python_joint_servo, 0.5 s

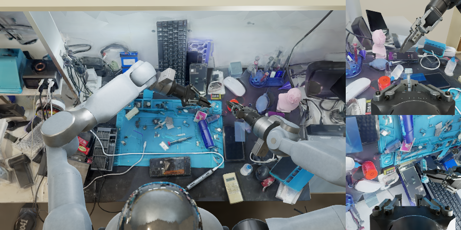R joints 78 21 -142 118 -50 -8 -3, 508 -250 180, 71 39 -59, -7 87 49, 26. L joints -10 -73 56 -57 -49 2 59, 515 -173 143, -20 -86 -47, -97 22 1, 7. Camera 14 -15 1269, 38 -1 -93, -1 -100 1
right.servo_j([1.367, 0.369, -2.485, 2.060, -0.880, -0.137, -0.047])
right.gripper.move(0.026)
left.servo_j([-0.166, -1.270, 0.974, -0.998, -0.860, 0.036, 1.035])
left.gripper.move(0.007)

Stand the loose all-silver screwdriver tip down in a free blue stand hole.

right.servo_j([1.306, 0.365, -2.451, 2.123, -0.886, -0.227, -0.055])
right.gripper.move(0.033)
left.servo_j([-0.143, -1.264, 0.943, -0.994, -0.922, 0.096, 1.013])
left.gripper.move(0.000)
